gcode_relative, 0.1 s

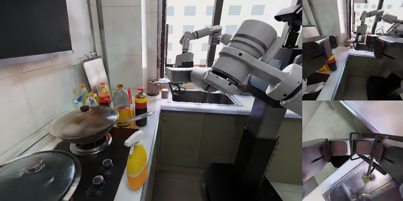R 502 -299 396, 12 46 -88, 66 -69 -28, 0. L 559 136 621, 9 -99 -14, -100 -9 -1, 102. Camera 636 881 767, 8 -92 -38, -100 -9 0

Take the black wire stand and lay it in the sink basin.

T1 G91 G1 X-17.4 Y-51.5 Z-1.5 A-5.2 B0.1 C-0.6 S0.0
T2 G91 G1 X0.0 Y0.0 Z0.0 A0.0 B0.0 C0.0 S101.4
